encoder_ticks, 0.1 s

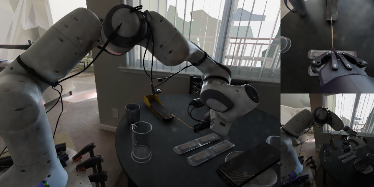R joints -1 51 -24 -87 59 111 46, 662 -104 77, 7 58 -81, 99 -13 0, 4. Camera 52 -504 562, 51 76 -39, 83 -56 1
2036,2624,1773,1053,2717,3307,2568,4

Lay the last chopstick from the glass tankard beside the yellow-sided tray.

2025,2649,1784,1067,2739,3318,2565,0
